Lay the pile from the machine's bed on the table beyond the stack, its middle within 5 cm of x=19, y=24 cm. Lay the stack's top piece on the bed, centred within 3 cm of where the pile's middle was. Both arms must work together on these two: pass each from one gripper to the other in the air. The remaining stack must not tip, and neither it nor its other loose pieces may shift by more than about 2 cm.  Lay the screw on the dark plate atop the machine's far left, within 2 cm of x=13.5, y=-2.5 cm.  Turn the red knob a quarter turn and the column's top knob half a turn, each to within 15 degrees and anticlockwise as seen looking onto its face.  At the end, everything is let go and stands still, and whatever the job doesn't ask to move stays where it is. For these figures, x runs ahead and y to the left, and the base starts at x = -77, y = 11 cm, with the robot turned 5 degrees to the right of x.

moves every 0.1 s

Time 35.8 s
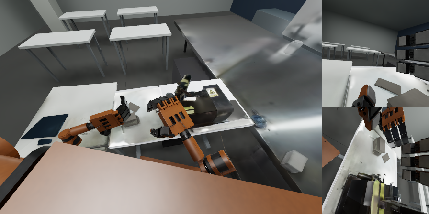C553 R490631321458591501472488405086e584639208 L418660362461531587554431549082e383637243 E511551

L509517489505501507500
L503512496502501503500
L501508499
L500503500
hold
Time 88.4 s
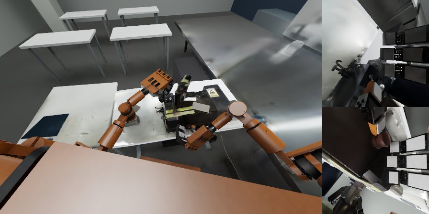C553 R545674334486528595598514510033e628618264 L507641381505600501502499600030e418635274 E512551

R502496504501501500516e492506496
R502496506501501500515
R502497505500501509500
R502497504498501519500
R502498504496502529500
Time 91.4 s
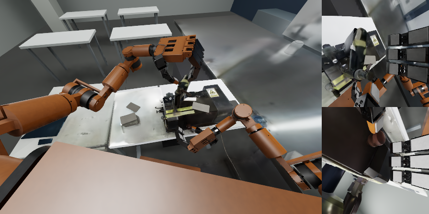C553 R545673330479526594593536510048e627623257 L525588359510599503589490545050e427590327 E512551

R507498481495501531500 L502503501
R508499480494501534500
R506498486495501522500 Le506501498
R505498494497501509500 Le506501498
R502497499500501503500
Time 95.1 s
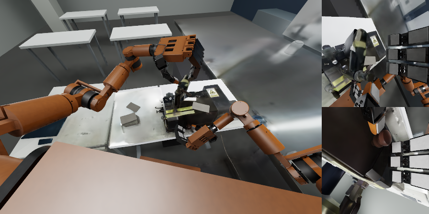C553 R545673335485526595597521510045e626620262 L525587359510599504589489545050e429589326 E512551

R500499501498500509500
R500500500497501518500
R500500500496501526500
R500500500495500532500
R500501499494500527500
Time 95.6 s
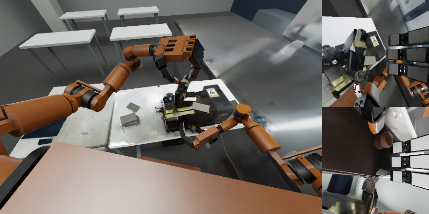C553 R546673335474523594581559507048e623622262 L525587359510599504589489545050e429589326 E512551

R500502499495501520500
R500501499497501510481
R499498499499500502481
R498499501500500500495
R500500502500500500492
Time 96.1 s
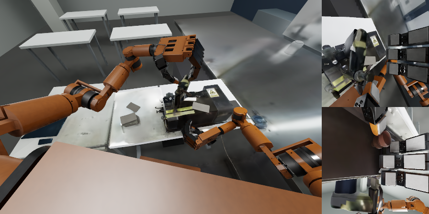C553 R545673335471523593572569505022e617620266 L525587359510599504589489545050e429589326 E512551

R499499501501500498500
R499499500501500496500
R501500500502500489500
R501500501503500482500
R500498501504500478500
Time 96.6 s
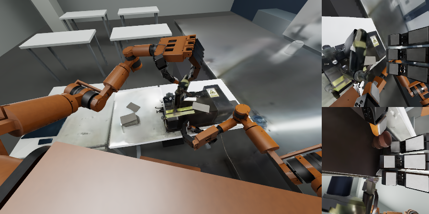C553 R545674335477526594585553506022e623622262 L525587359510599504589489545050e429589326 E512551

R500498501505500476500
R502499501505500478500
R501499501504500481500
R500499501502499488500
R499499501501499493500
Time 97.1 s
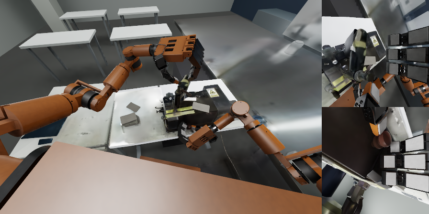C553 R546674335485527595597523509022e627620262 L525587359510599504589489545050e429589326 E512551

R499499500501500497513
R500499499501500499513e497504497
R500500500500500500516e496503498
R499500501500500500514
R500499497
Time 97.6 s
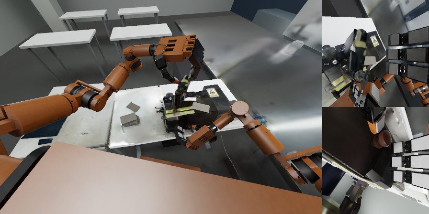C553 R545673335485526595597521510049e626621261 L525587359510599504589489545050e429589326 E512551

R501499493
R502500484
R504501477
R504501478
R503501481
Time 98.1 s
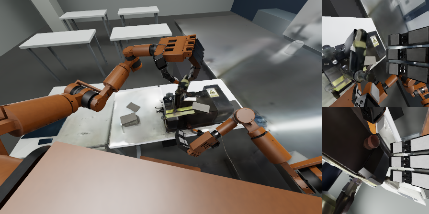C553 R546673325484526595597521510048e630624255 L525587359510599504589489545050e429589326 E512551

R502500490
R501500498
hold
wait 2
R499499511
R498499522
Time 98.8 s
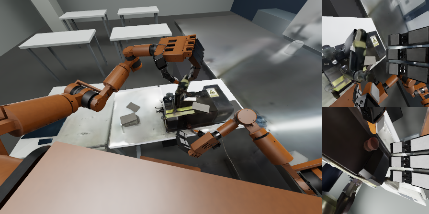C553 R547673327485527595597521509048e630624254 L525587359510599504589489545050e429589326 E512551

R497499523
R496499519
R497499514
R498499511
R499499505500500500481
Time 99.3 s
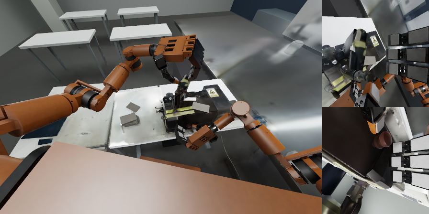C553 R546673335485527595597521509038e626621261 L525587359510599504589489545050e429589326 E512551

R499499500500500500481
R500500499500500500495
R500500501500500500492
R500500501500500501500
R499500500500500502500
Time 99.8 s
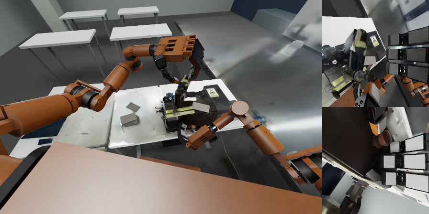C553 R545673335485527595597521509022e626621262 L525587359510599504589489545050e429589326 E512551

R500500500499500507500
R500500500498500512500
R500500500498500513500
R500501500498500512500
R501501500498501508500
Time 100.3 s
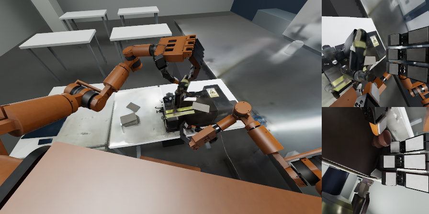C553 R545673335479525594591540509022e626622260 L525587359510599504589489545050e429589326 E512551

R500500500499501504500
R501500500499500502513
R500499499500500501513
R500500500500500500516
R501501502500500500514
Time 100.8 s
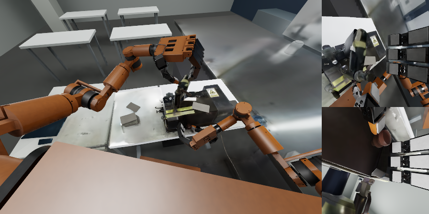C553 R545673335479526594590542509048e626622259 L525587359510599504589489545050e429589326 E512551

R501500497
R501500492
R503500485499501507500
R504501480498501513500
R504501478497500514500
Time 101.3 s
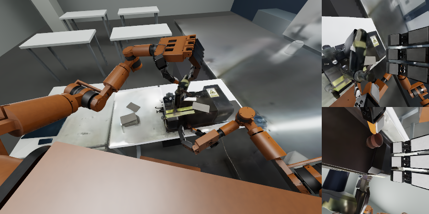C553 R545672329476524594586550509049e627625255 L525587359510599504589489545050e429589326 E512551

R504501479497500513500
R503501488498500508500
R502501497
hold
hold
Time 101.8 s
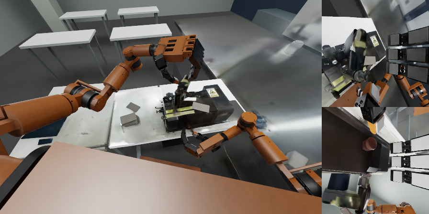C553 R547673323473524593579560507049e628627251 L525587359510599504589489545050e429590326 E512551

hold
L499508499
L497515498
L497515499500500500495
L500512499500500500495
L501507500500500500482
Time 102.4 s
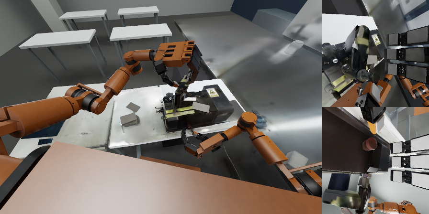C553 R547673324473524593579561507049e628627251 L525593359510599503589489545033e428593325 E512551

L501503500500500500481
L501500500500500500492
L500499501500500500488
L500500501500498500500
L500501500500495500500
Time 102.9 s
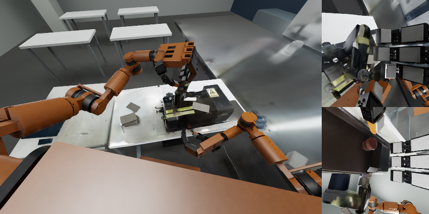C553 R547673324473524593579561507049e628627251 L525593358510599503588490546012e427595323 E512551

L500501501500488500500
L500501502500482500500
L499503502500476500500
L499503503500471500500e482546464
L498503504501469500500e485540463
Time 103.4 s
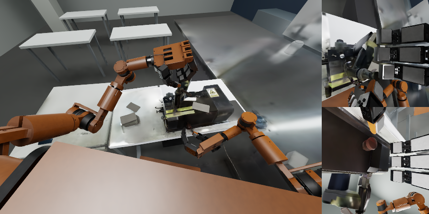C553 R547673324473524593579561507049e628627251 L525593359508600505563491577012e419615310 E512551

L498502504501469500500
L498501504501469500500
L498499503502469500500
L497498504503472500500
L497498503502476500500
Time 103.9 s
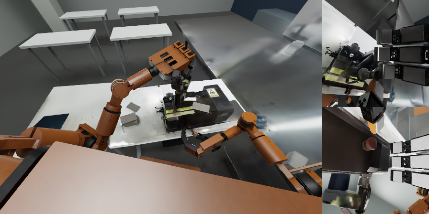C553 R547673324473524593579561507049e628627251 L525594359504599510515490598012e425627290 E512551

L498498501501483500500
L498499500500487500500
L498498500500493500521
L498497500500498500521e495501505
L499498500501500499525e489502510
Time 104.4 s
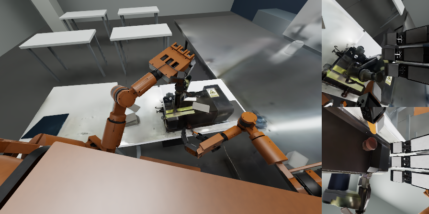C553 R547673324473524593579561507049e628627251 L524595360500600509499491600041e434628279 E512551

L497499500502500500518
L499498497500509499500
L500497497500519499500
L500496497500531499500
L498496499500539499500
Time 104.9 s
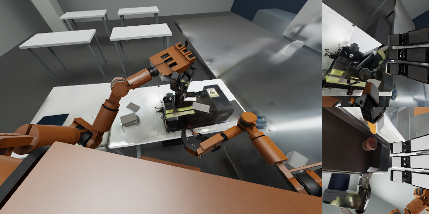C553 R547673324473524593579561507049e628627251 L525596359502599512530488595051e417623300 E512551

L496494500499544499500e467457562
L495491501497550498500e509450553
L496489501497550496500e531443548
L498482497498546493500e543433544
L499486495498529495493e535447528
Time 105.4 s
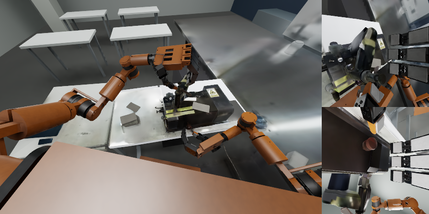C553 R547673324473524593579561507049e628627251 L524595359509599505584489553047e420600323 E512551

L501491496499515499493
L502496499500506500500
L501496499
hold
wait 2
L501499500500500500481
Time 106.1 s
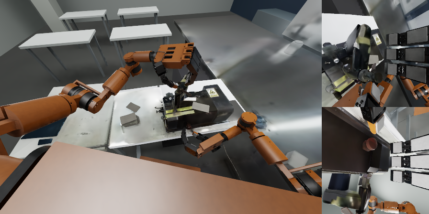C553 R547673324473524593579561507049e628627251 L525595359510599504589490545033e425592326 E512551

L502499500500500500481
L501499500500500500492
L501499500500500500489
L501499500500498500500
L500500500500495500500
